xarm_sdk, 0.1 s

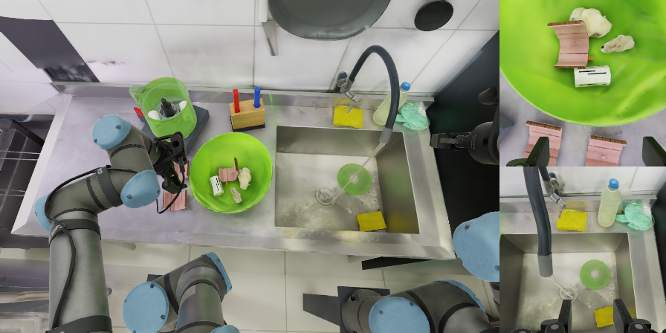R 381 -359 671, 49 1 -87, 0 -100 -1, 40. L 365 279 426, 8 -27 -96, -96 -28 0, 82. Camera 62 56 1223, 39 2 -92, 6 -100 0
right.set_servo_cartesian([380.8, -358.9, 671.0, -179.1, -29.0, -0.5])
right.set_gripper_position(385)
left.set_servo_cartesian([364.6, 278.9, 425.9, 179.9, -16.6, -73.5])
left.set_gripper_position(793)

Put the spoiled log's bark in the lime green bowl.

right.set_servo_cartesian([380.8, -358.9, 671.1, -179.1, -29.0, -0.5])
right.set_gripper_position(388)
left.set_servo_cartesian([333.8, 335.7, 416.5, 180.2, -15.7, -78.0])
left.set_gripper_position(797)
